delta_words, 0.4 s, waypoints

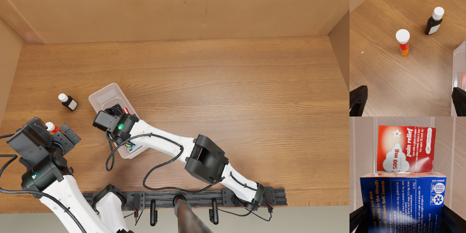R -196 816 240, -20 93 31, 82 -2 57, 74. L -388 668 157, -42 78 47, 74 0 67, 95. Camera 900, -1 94 34, 100 1 0

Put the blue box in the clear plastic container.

R left 1 up 1 tipaway 0 open 13 L left 6 down 6 away 18 tipnear 2 cw 1 tipright 1 close 5
